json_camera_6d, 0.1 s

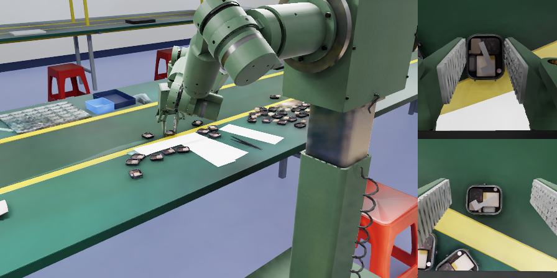R -41 -115 1607, -47 70 53, 40 -37 84, 71. L -150 -38 1516, -13 67 73, 95 -13 29, 35. Camera 584, 0 -92 -39
{"right": {"position": [-0.041, -0.115, 1.607], "rotation": [-0.783, -0.612, 0.111, 0.405, -0.366, 0.838], "gripper": 0.071}, "left": {"position": [-0.150, -0.038, 1.516], "rotation": [-0.285, -0.727, 0.624, 0.950, -0.126, 0.286], "gripper": 0.035}}

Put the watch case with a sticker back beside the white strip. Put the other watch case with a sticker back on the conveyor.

{"right": {"position": [-0.038, -0.120, 1.604], "rotation": [-0.781, -0.614, 0.114, 0.407, -0.363, 0.838], "gripper": 0.074}, "left": {"position": [-0.150, -0.038, 1.516], "rotation": [-0.285, -0.727, 0.625, 0.950, -0.126, 0.286], "gripper": 0.027}}
